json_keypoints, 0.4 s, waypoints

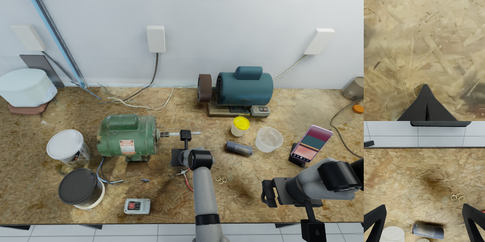R 305 -168 180, 1 4 -100, -2 100 4, 89. L 516 128 13, 45 26 -85, 9 -96 -25, 0. Camera 180 128 721, 60 -2 -80, 0 -100 2
{"right": {"points": [304.3, -173.2, 300.1, 305.9, -222.9, 177.9, 304.1, -113.6, 182.5]}, "left": {"points": [461.3, 96.4, 115.5, 516.4, 118.0, 10.7, 514.6, 137.3, 15.6]}}

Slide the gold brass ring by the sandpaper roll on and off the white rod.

{"left": {"points": [461.1, 92.8, 116.9, 516.2, 113.4, 11.9, 514.6, 132.7, 16.7]}}
